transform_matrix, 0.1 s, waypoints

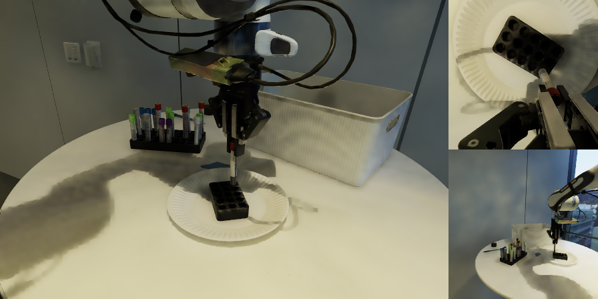R 425 -182 103, 0 0 -100, 42 91 0, 15. Camera -57 -355 346, 83 34 -44, 39 -92 3
matrix: -0.907 0.421 -0.001 0.425 0.421 0.907 0.001 -0.182 0.001 0.001 -1.000 0.103; gripper: 0.015

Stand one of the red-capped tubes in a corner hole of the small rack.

matrix: -0.905 0.426 -0.001 0.425 0.426 0.905 0.003 -0.181 0.002 0.002 -1.000 0.103; gripper: 0.003
